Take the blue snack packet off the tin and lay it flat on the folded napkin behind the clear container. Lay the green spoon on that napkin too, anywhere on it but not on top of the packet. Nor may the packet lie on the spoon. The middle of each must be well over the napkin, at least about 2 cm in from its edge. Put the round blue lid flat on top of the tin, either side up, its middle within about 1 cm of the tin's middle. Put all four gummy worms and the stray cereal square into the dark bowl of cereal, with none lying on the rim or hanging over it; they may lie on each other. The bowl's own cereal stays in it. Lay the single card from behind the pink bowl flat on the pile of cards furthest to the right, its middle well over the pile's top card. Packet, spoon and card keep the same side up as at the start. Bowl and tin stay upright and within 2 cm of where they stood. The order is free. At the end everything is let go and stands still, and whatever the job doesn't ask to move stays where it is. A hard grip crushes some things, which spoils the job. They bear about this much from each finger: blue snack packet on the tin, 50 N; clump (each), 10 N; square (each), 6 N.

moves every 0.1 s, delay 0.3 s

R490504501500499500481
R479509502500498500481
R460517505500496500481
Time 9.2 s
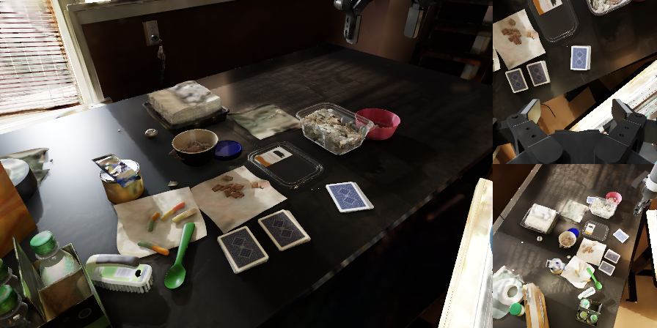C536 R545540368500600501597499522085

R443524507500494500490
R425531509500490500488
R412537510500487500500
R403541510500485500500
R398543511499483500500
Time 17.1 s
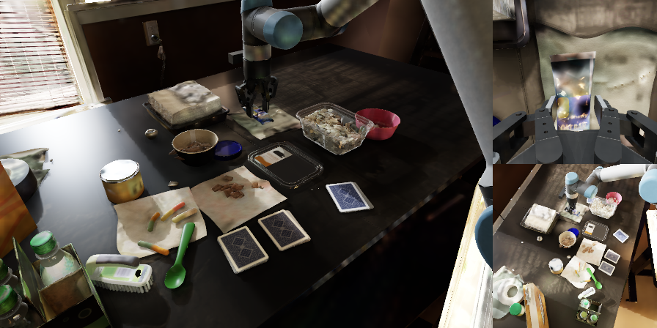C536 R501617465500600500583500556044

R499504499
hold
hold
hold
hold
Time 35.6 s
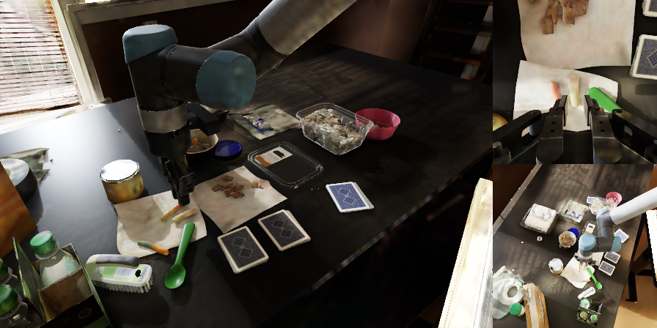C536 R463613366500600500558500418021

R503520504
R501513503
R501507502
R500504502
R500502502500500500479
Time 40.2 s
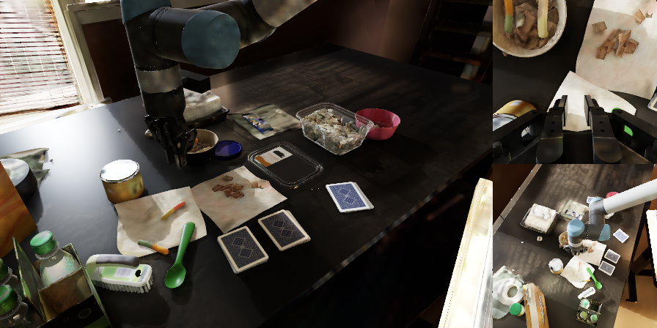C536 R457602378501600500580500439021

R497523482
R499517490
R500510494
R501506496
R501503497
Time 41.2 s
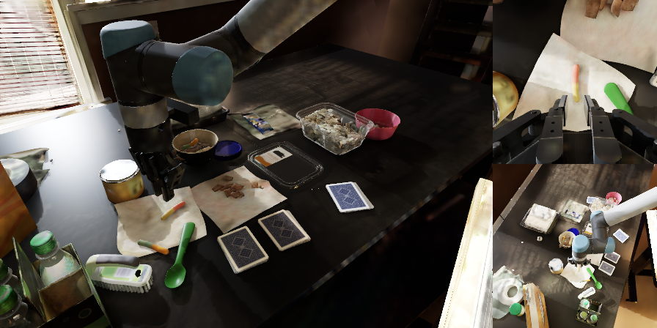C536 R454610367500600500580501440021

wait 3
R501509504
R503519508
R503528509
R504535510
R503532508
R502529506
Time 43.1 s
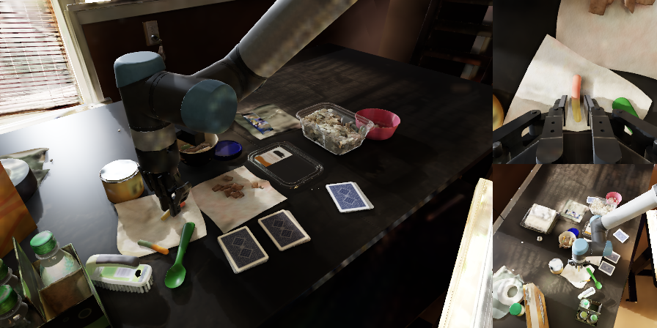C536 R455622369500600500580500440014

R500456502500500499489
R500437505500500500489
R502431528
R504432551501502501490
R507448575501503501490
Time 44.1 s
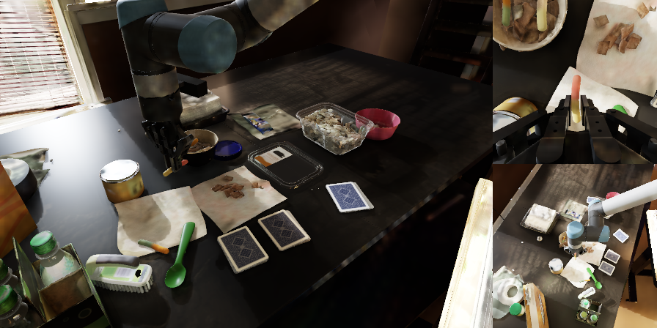C536 R457602388500600500579500438011

R508512565
R505520549
R503523532
R501523519
R500516510
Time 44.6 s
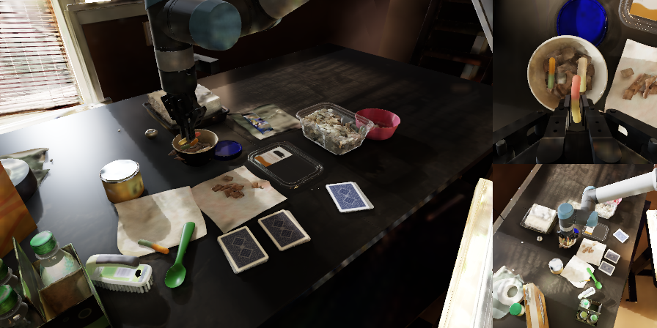C536 R460603412501600500577499436011

R499509506
R498504503
R498501502
hold
R498499501
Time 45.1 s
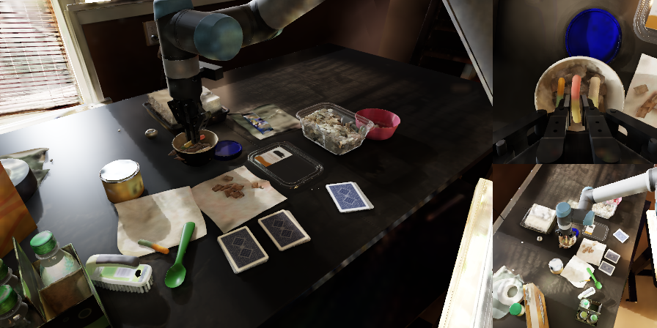C536 R461608417501600500577499436011

R499498501
R499498500
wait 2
R499491499501500500514
R499483498501500500510
R498476481501498500510
R496471465500495500510
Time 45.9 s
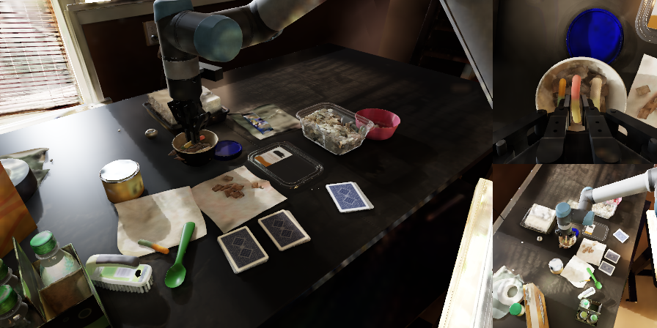C536 R461609417501600500577500436011

R494475442500477501508
R493482424500461500500
R492489415500445500500
R492493413500434500500
R493496415500428500500
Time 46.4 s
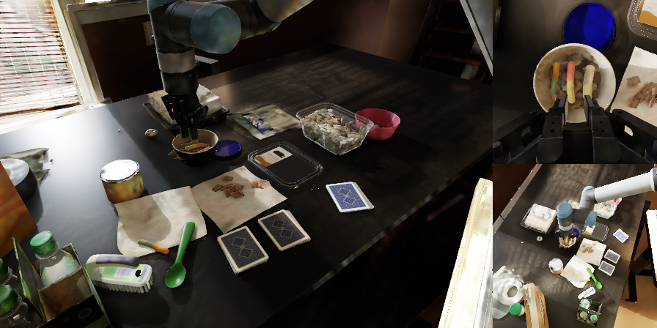C536 R459602408500600501583500444022

R494498418500426500500
R494498421500424500500
R494499422500424500500
R494499420500423500500
R493499417499423500500
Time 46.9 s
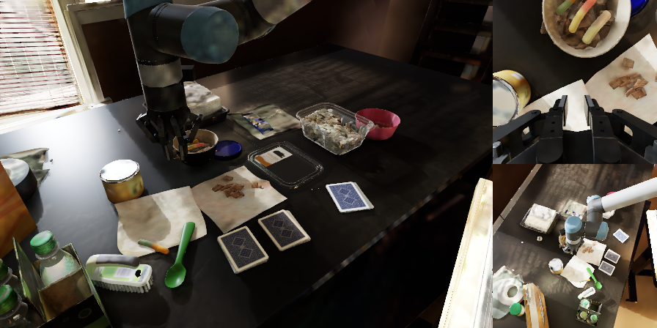C536 R457601386500600501600500504021

R493502416499428500500
R493504415499434500500
R495513425500450500500
R496521436500465500500
R498526455500479500500
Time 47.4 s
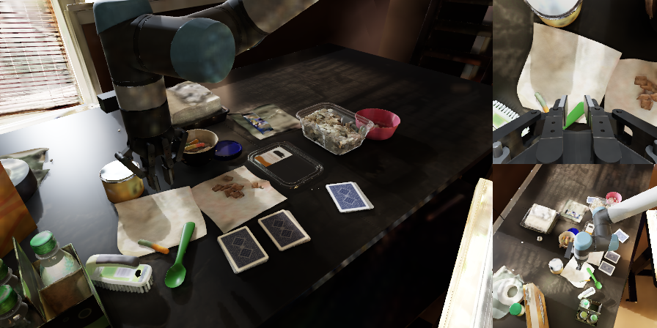C536 R454601360500600500562500578021

R500530471500488500500
R501525483500494500500
R502518490500497499500
R502512494
R503507496
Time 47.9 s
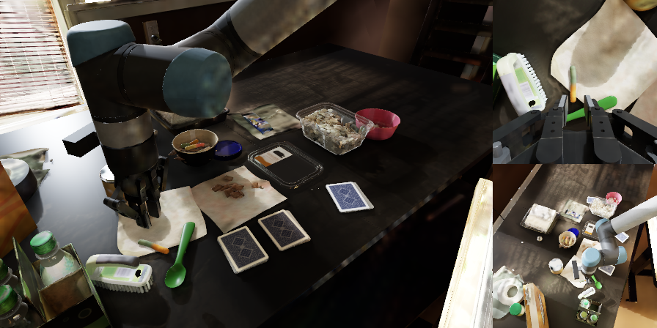C536 R453606346499600500537500593021

R503505497
R503504498
R503503498
R502502498
R501501499
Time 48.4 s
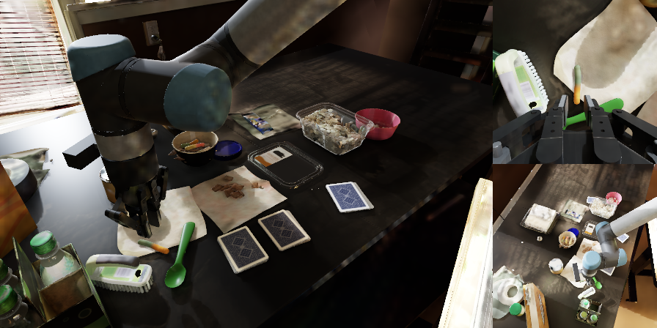C536 R453609344499600500536500593021

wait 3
R495509504500502500500
R490518508500504500500
R488527509500504501500
R487533510500504501500
R489531509500503501500
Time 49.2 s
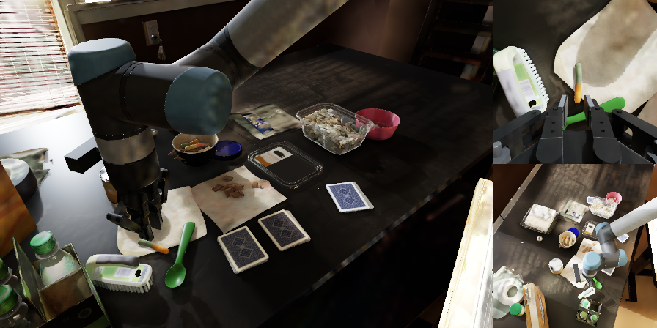C536 R453611344500600500536500593021

R492527507
R494518505
R496511504
R496505503
R497501503
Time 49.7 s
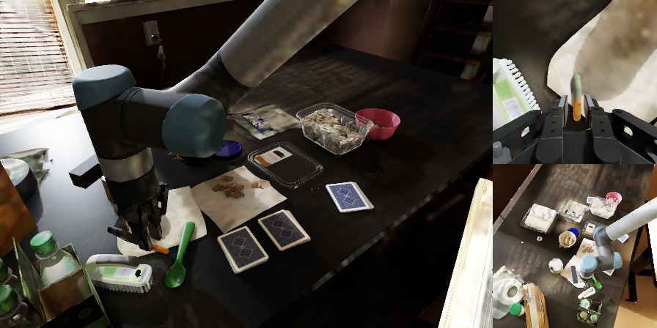C536 R451621345500600500539500592021

R497499503500501501479
R497498503500501501479
R497498503500501501479
R498498502
R499488501500500500487
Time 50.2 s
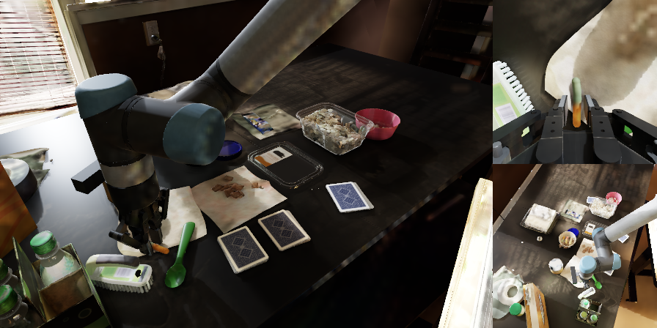C536 R450622346500600500539500592021

R499478500500500500490
R500458502500500500490
R501441503500500500490
R505434524500490500490
R509433544500480500490
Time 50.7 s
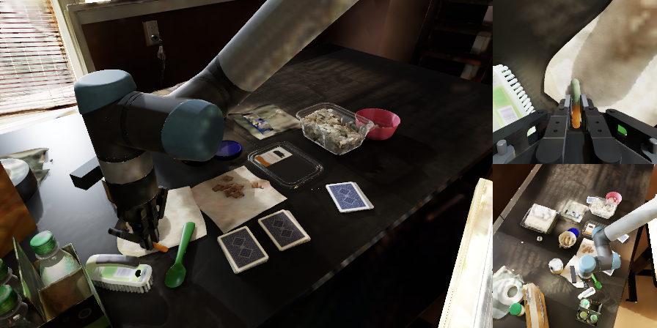C536 R450619346500600500540500592011

R514449566500463500490
R517465583500450500490
R519479591500439500490
R520488595500432500490
R520492598500429500490
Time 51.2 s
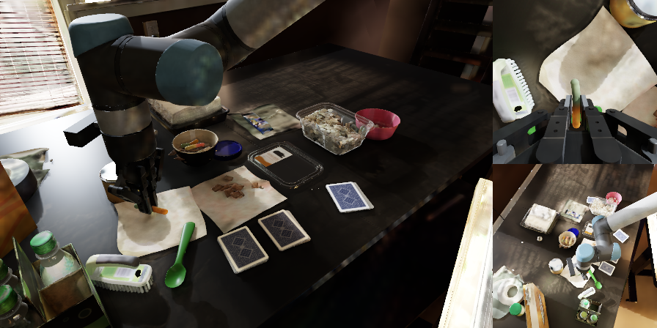C536 R451603358500600499521501598011

R521496599500427500490
R520498597500433500490
R520500595500440500490
R519505587500455500490
R517509577500470500490
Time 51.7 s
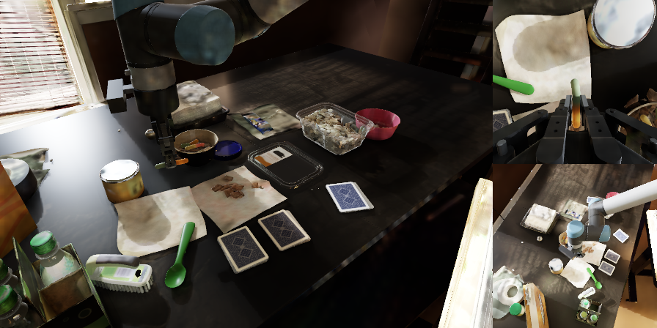C536 R456600386500600499454500589011

R514517559500482500490
R510524543500491499490
R507526527500495499490
R504525515
R503519507
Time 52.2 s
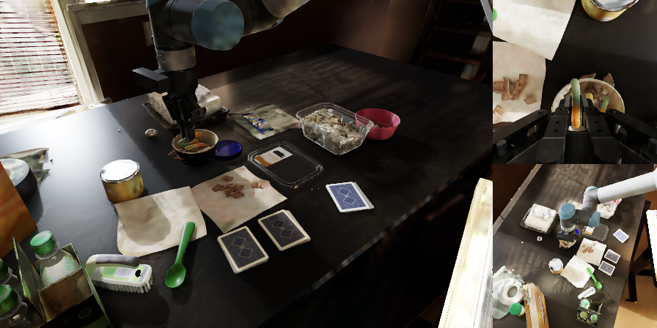C536 R461602410500600500425500566011

R502513503
R501507501
R501505499
R502503499
R502502498
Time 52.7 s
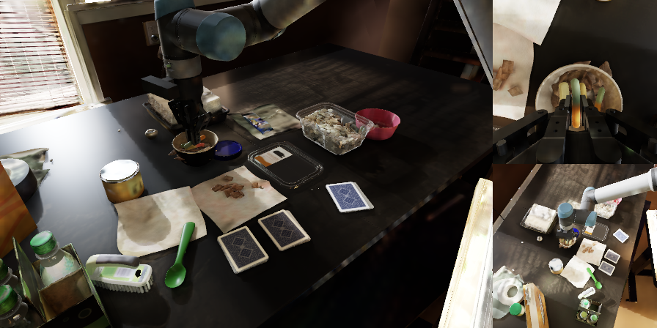C536 R461607414500600500424500565011

R501501498
R501501498
hold
hold
hold
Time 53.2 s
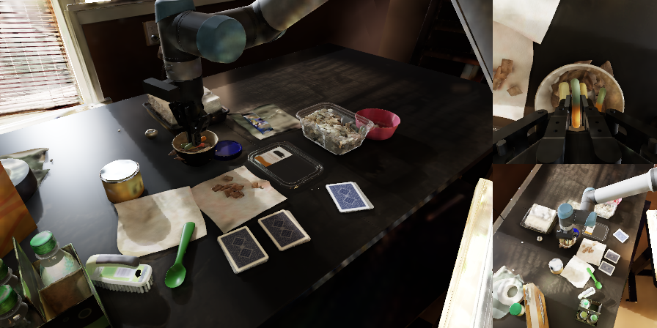C536 R462608414500600500423500564011

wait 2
R500491500500500500514
R501483501500500500511
R514475507500513501511
R526468513500526501511
R539471519501543501509
R549477523501557501500
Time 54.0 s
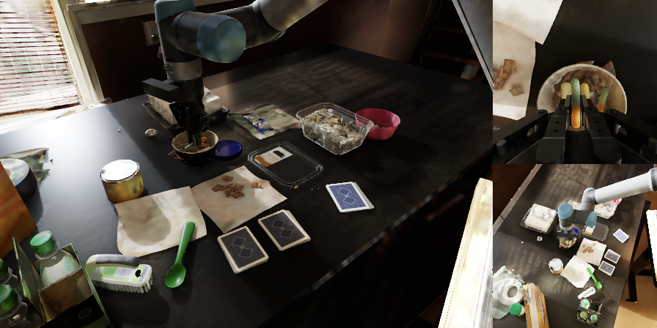C536 R463607413501600499424501564012

R555486525501566500540
R558493527500571500540
R555504526500566500540
R551512524500558500540
R538518518501541501540
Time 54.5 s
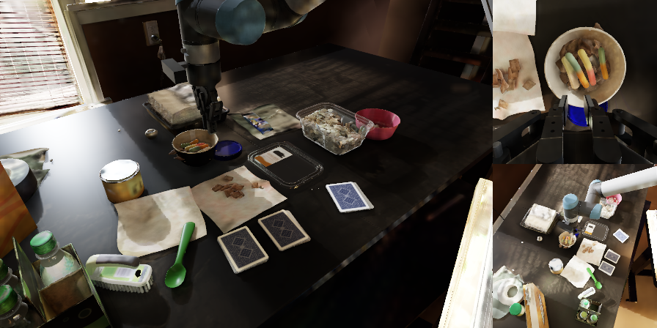C536 R475601419500600499465501594021

R525522513501527501540
R515517508501515501528
R507511506501508501524
R504507504500504500520
R502504503500502500510
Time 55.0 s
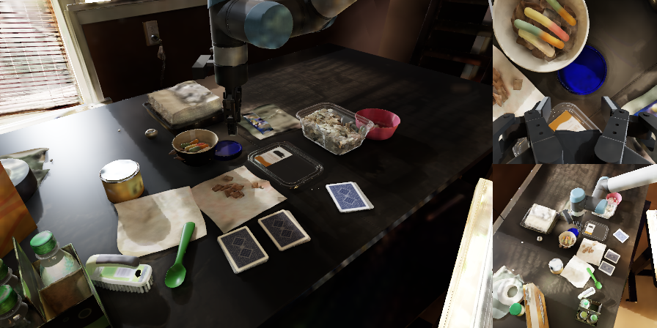C536 R487606425500600500512500599065

R501502502
R501501502
R501501502
hold
hold
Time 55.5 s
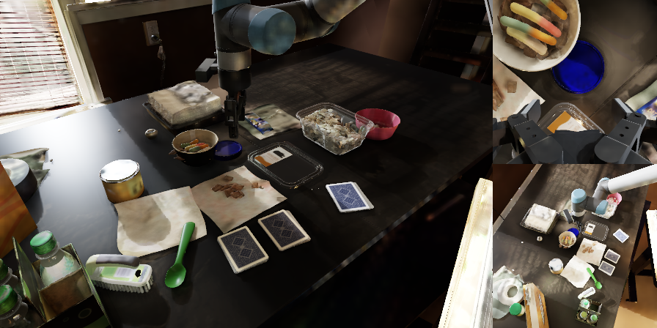C536 R488607425500600500515500599085

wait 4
R500509500
R501518500
R501531500
R502541500
R502543500
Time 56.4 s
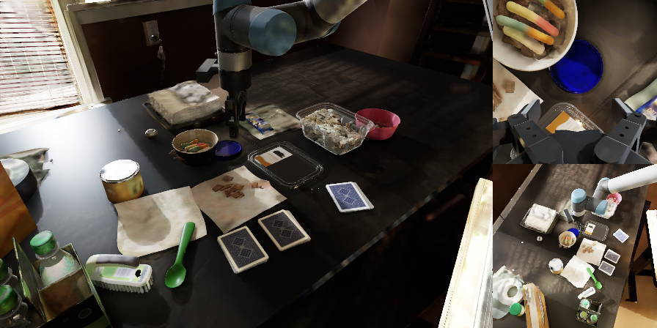C536 R488609426500600500516500599085

R502543500
R502536499
R501529499
R501520499
R501512499
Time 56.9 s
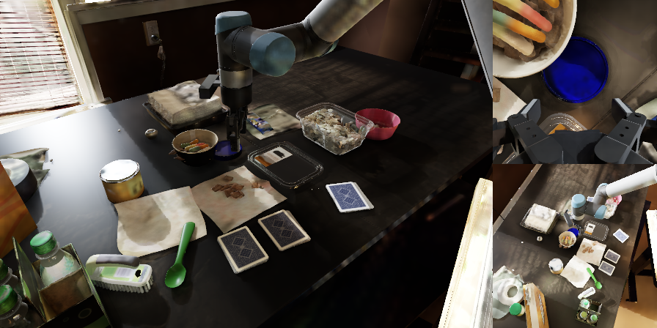C536 R488620426500600500516500599085

R497507499
R493504500
R489502500
R486501501
R488500501
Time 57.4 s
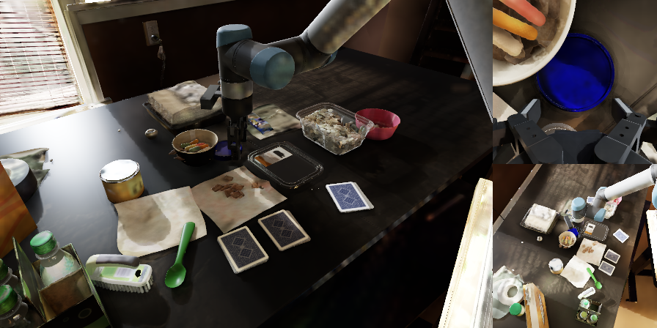C536 R488625426500600500516500599085

R491500500
R495500500
R497500499
R498500499500500500483
R498500499500500500483
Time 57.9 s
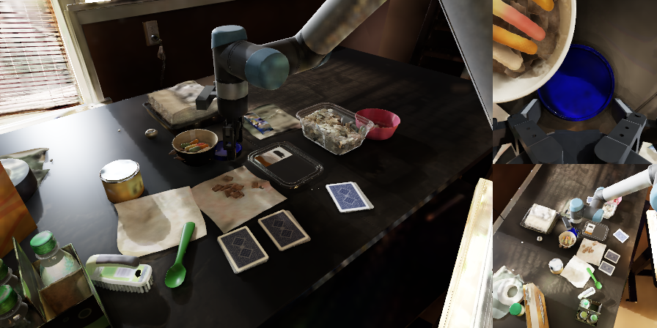C536 R485625427500600500516500599085

R499500499500500500483
hold
R501498499500500500486
R501498499500500500487
R501498499500500500487
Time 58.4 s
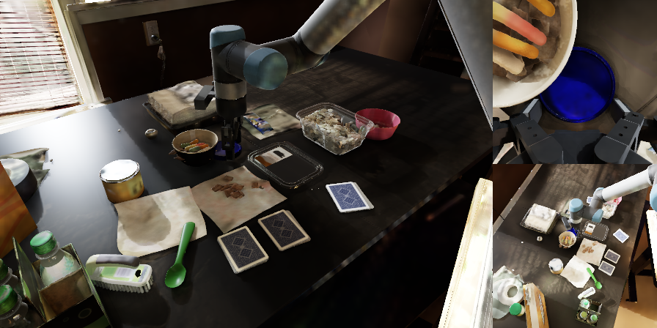C536 R485625427500600500516500599082

R501498499
R501498499
R501498499
R501498499
R501498499
R507492503
R513486507
R520469511
R526453516
R522433514
R517418510
R494426493500501500490
R471438477501503500490
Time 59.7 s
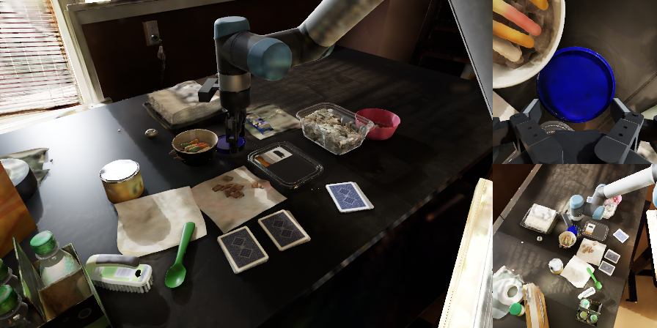C536 R489617429500600500516500599082

R451457462501511500490
R436473451501517501490
R428483445501526501490
R423490441501531501490
R421495439500535500490
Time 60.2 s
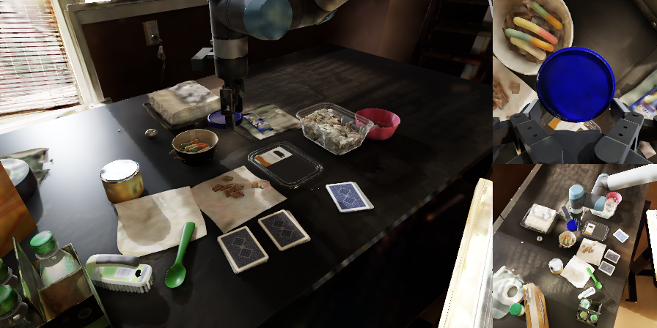C536 R483600424500600499521500598082

R420498438500537500490
R420499438500536500490
R420499438500535500490
R422500440500527500490
R424500441500520500490
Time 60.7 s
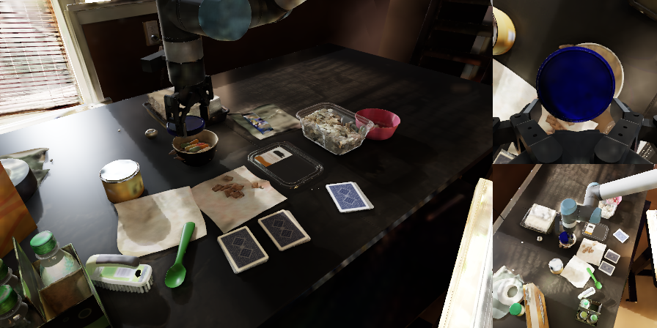C536 R459597406500600500552500585081

R432506447500513500490
R439513453500507500490
R455522465500504500490
R468530475
R481530485
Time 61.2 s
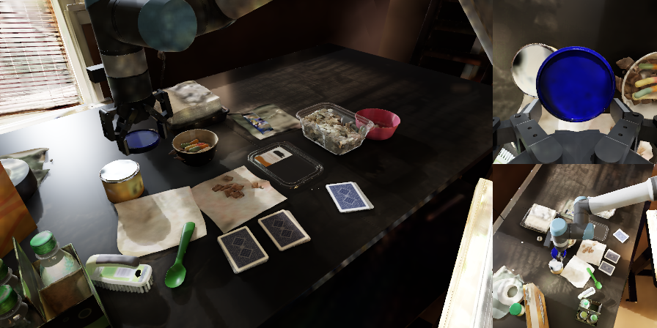C536 R437598389500600500571500571081

R490528492
R495520496
R498513499
R499508500
R501505500
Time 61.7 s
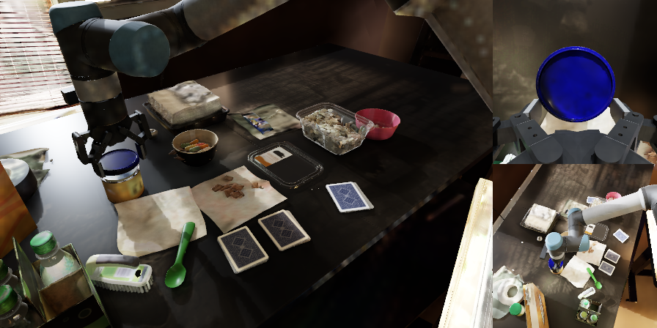C536 R429606382500600500572500570081

R501503500
hold
hold
hold
hold
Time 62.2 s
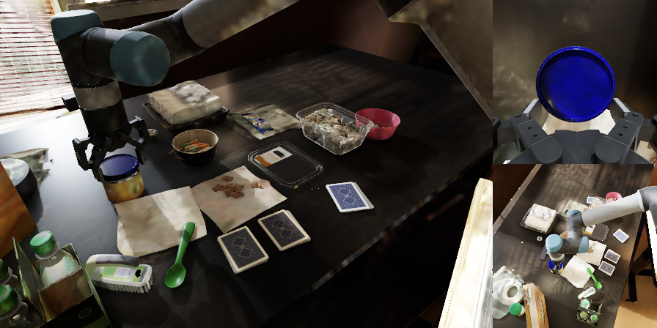C536 R429608382500600500572500570081

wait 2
R500498501500500500514
hold
R502492498
R504485496
R507470492
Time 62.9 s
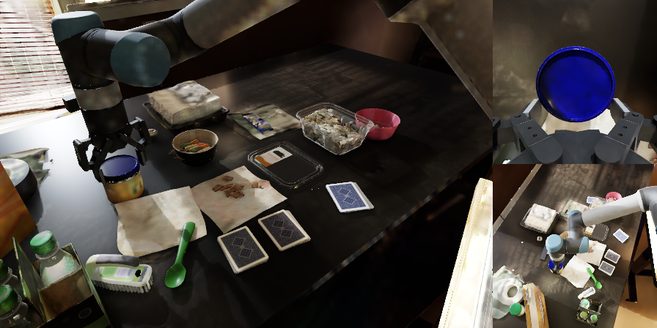C536 R429608382500600500572500570081

R510457489
R524459470500508500500
R536465452500515500500
R549476435500529500460
R557485424501540501460
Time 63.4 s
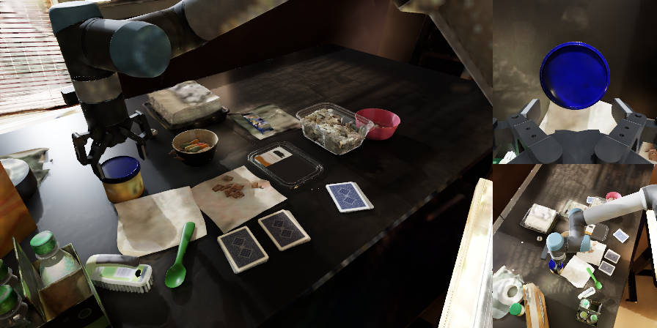C536 R431602380500600500572500569085

R561492419501548501460
R563495418501552501490
R559499422501549501460
R556503427500544500467
R546511439500534500481
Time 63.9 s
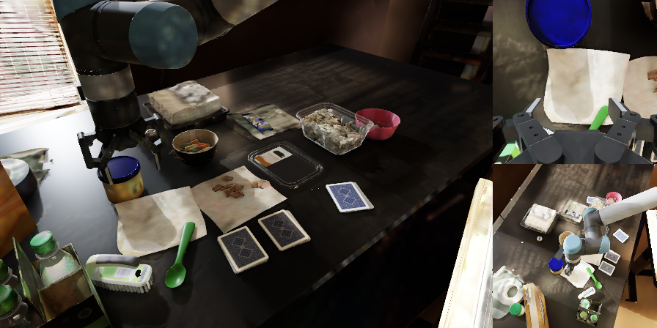C536 R447596360500600500592500539063

R538518450500525500485
R526523466500516501489
R516525478500509501500
R508519488500505501500
R504513493
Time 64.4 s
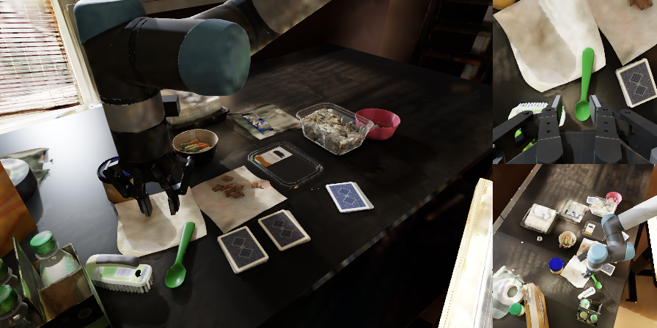C536 R462600341501600500600499502030

R501508496
R501505497
R500503498
R500502498
hold
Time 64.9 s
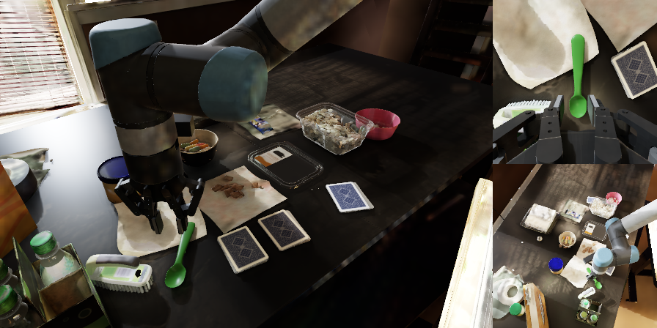C536 R464604339500600500600500497030

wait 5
R501509506
R502518510
R503531514500501500500
R504541517
R504543515
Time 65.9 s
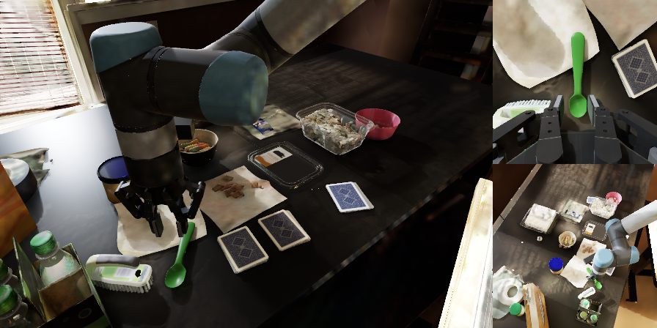C536 R464606338500600500600500497030

R503543511
R502536508
R501530505
R501520503
R501512502
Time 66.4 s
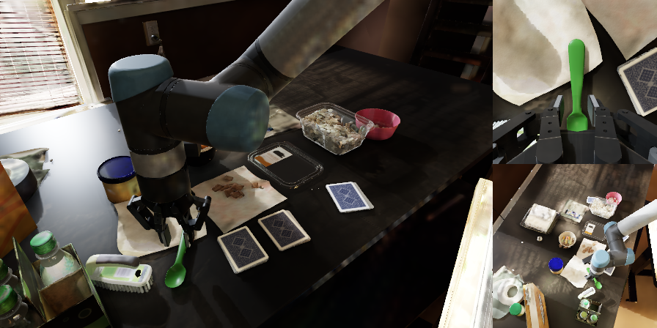C536 R465616342500600500600500496030

R500506502
R500503502
R500501502501500500470
R500500502501500500470
R500500502501500500470
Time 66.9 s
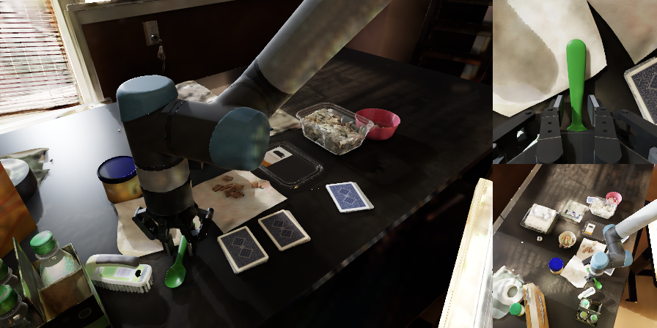C536 R465622342500600500600500496030

hold
R500488500500500500478
R500477500500500500485
R501456501500500500485
R500436503500500500485
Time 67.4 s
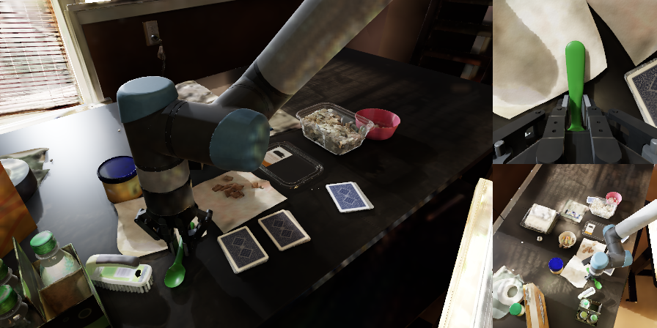C536 R465622343500600501600500496015

R507426521
R513421539
R522437563500497501490
R529454581500494501490
R534471593500490501490
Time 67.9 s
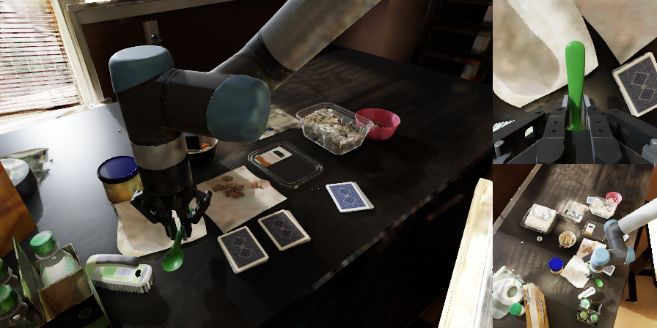C536 R466610344501600500600499496015

R537482600500487501490
R539489604500485501490
R540493605500484501490
R540494606500482501490
R540495607500481501490
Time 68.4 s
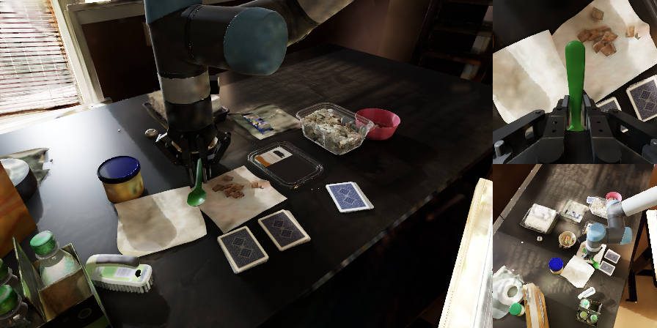C536 R475598371501600500600499505015

R540496607500480500490
R540497607500480500490
R540498607500480500490
R541498608500480500490
R541498608500481500490
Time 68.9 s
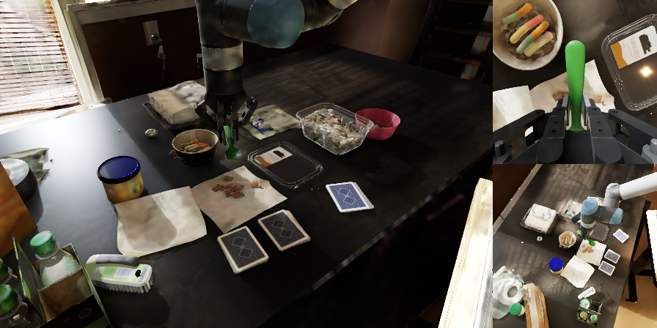C536 R487597403500600500597500524015

R541498608500481500490
R541498608500482500490
R541498608500483500490
R541500607500485500490
R541502607500487500490
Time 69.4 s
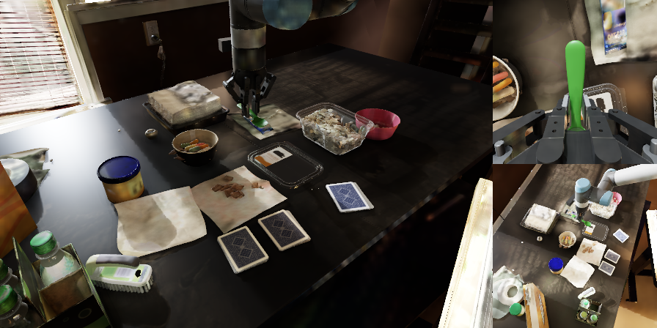C536 R499597436500600500590500543015

R536517595500491501490
R532532584500494501490
R523546560500497501490
R515556541
R508556524
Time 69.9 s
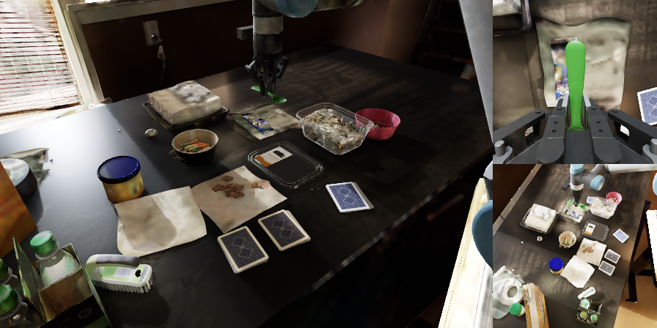C536 R510599467500600500583500555015

R504553513
R501543507
R500534503
R499523501
R499514500
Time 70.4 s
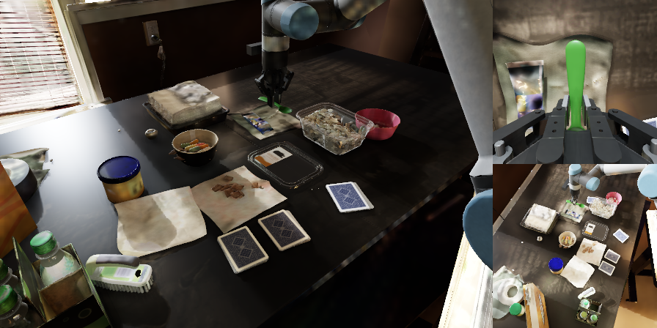C536 R514615476500600500583500556015

R499508500
R499504500
R499502500
hold
hold
